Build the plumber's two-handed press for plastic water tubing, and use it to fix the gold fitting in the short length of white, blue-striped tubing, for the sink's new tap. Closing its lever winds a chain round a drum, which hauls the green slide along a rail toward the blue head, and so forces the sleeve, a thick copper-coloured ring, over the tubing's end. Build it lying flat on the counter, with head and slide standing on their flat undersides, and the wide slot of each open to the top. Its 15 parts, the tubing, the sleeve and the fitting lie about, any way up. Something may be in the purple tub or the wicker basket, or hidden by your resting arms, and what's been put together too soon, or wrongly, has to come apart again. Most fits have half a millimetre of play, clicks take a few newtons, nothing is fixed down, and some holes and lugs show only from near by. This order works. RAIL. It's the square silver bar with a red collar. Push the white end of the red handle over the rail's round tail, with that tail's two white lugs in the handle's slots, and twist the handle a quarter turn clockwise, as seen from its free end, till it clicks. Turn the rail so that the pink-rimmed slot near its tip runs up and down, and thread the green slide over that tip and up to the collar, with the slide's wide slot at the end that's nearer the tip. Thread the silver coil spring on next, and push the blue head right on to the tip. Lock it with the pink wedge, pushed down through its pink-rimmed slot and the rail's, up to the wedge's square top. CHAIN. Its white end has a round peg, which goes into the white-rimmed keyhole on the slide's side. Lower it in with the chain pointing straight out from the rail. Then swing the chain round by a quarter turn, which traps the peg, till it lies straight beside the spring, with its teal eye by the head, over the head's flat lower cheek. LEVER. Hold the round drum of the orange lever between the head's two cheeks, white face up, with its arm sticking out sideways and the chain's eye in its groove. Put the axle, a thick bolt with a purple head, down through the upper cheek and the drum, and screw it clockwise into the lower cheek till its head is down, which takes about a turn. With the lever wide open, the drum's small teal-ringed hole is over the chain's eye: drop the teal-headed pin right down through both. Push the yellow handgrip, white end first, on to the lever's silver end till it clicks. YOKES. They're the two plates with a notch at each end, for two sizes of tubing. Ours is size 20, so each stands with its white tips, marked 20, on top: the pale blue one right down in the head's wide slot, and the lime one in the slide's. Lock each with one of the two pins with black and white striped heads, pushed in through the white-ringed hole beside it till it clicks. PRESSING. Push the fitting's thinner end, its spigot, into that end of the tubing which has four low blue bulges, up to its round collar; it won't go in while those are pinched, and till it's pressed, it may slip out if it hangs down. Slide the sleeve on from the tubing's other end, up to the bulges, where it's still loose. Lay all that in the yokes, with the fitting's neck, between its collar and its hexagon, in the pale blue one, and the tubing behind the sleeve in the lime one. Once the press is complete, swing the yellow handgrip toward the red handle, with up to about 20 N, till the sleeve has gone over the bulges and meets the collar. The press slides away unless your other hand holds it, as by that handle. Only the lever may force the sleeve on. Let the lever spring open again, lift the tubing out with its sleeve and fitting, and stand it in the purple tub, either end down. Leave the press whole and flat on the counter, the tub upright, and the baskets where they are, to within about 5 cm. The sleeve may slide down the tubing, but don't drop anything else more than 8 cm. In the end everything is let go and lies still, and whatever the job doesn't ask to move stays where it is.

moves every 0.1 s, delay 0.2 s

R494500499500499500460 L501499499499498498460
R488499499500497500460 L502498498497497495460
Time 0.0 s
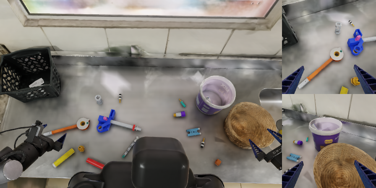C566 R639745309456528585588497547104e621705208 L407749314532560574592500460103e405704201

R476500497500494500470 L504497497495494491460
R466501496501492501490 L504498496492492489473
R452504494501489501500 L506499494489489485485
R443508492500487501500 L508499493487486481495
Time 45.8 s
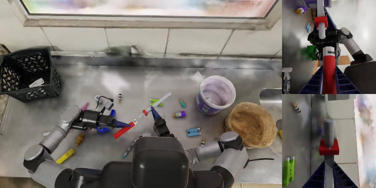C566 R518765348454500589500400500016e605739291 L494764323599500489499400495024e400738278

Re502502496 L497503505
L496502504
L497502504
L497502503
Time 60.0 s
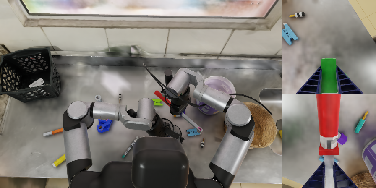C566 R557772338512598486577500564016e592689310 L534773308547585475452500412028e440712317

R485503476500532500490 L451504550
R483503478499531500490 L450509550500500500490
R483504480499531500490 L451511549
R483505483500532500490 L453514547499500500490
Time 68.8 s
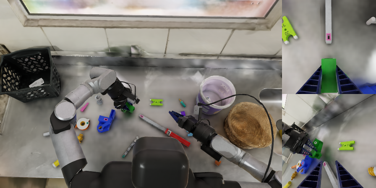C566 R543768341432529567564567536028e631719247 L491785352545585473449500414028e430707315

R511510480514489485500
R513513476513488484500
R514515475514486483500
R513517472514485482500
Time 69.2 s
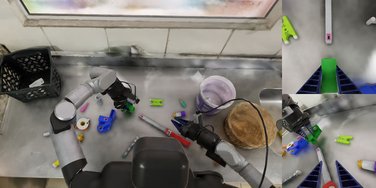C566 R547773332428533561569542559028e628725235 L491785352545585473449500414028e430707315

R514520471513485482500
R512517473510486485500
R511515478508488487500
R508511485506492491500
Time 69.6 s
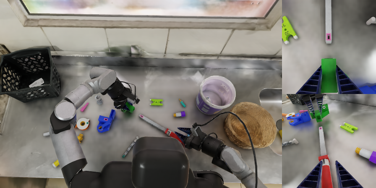C566 R551780320424541551561515578028e626726226 L491785352545585473449500414028e430707315

R505507490504495494500
R503503496503498497500
hold
R501499501
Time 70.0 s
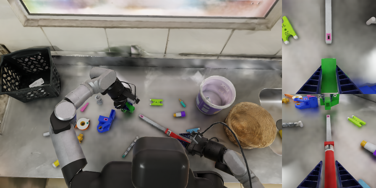C566 R553784314424547546553502585028e625725223 L491785352545585473449500414028e430707315

R501499502
R501499502
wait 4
R498503502499500500520
R496506503499500499520
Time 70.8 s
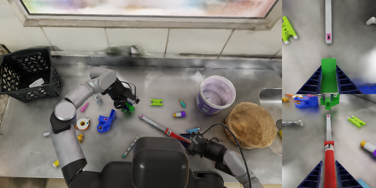C566 R553784314424546546553501585028e625725223 L491785352545585473449500414028e430707315

R492513505499499498511
R488517506
R489517506499499499500
R490516504
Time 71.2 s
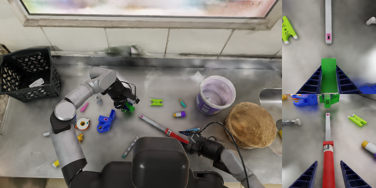C566 R551788317425548545552501585048e626727227 L491785352545585473449500414028e430707315

R493511503
R496507501
R499503500
R500502499
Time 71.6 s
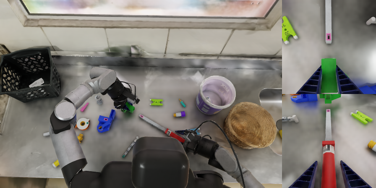C566 R548792318425549545552502586048e626730230 L491785352545585473449500414028e430707315

hold
hold
R500501499499501500460
R500501499499501500460
R499501499500500500467
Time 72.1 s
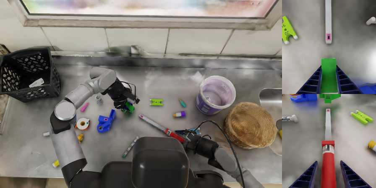C566 R548793318425549545553502585034e626730231 L491785352545585473449500414028e430707315

R500501499500500500478
R500501499500500500478
R499500500500500500478
hold
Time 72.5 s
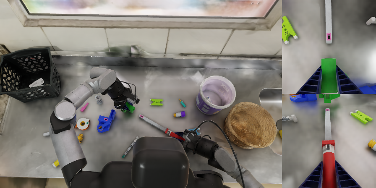C566 R548793318425549545552501585024e626730231 L491785352545585473449500414028e430707315

hold
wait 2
R501498500 L513505492
R501495499 L526511485
R501491499 L519508486
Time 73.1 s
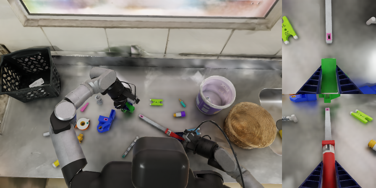C566 R548793318425549545552502585024e626730230 L493785352546585474450501414028e430707315

R501487500501501501490 L506504493
R501487501
R501490501
R501493502
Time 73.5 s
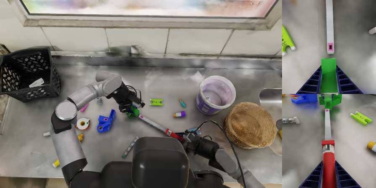C566 R548790317425549545553502585024e626728230 L498787348545585473448501414028e430707315

R500496503
R500497503
R500497502
R500498502
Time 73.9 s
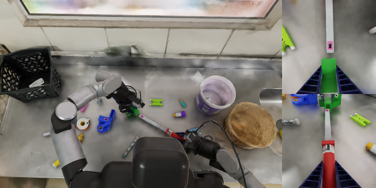C566 R548789317425548546553502585024e626727229 L498787348545585473449501414028e430707315

R500498502
R500498502
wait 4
L501501500499501500490
L502502499
L505503496498501498490
L506504495498500497490
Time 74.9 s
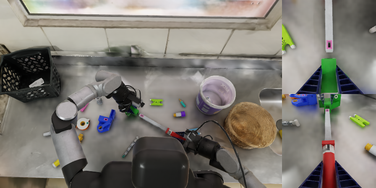C566 R548788318425548546553501585024e627727229 L497788349545585473449500414028e431708316

L506503496
L506500497
L507499497
L506499497
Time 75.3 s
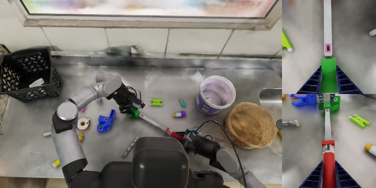C566 R548788318425548546553501585024e627727229 L499789347547584472449500414028e431709316

L505499498
L504499499
L503499499
L502499499
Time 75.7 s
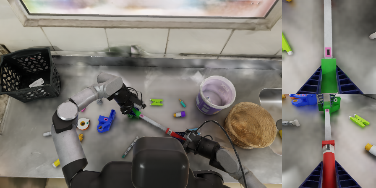C566 R548788318425548546553501585024e627727229 L500789346547583472449500414028e431709316

hold
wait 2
L505499498
L509500495
L517499491
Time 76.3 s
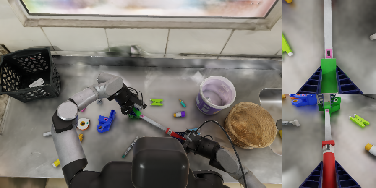C566 R548788318425548546553501585024e627727229 L501789346547583472449500414028e431709316

L521499489
L523499487
L522499487
L522499487
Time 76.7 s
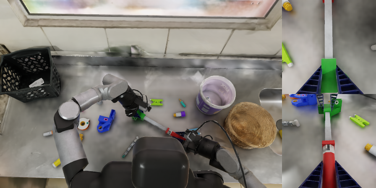C566 R548788318425548546553501585024e627727229 L509789342547583472449500414028e433708316

L522499487
L522499487
L523499487
L523499487
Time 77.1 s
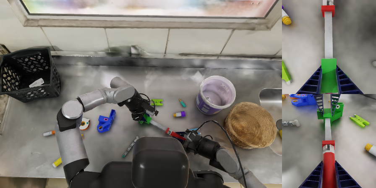C566 R548788318425548546553501585024e627727229 L517789336547583472449500414028e437708317

L523499487
L523499487
L523499487
L523499487e512505502
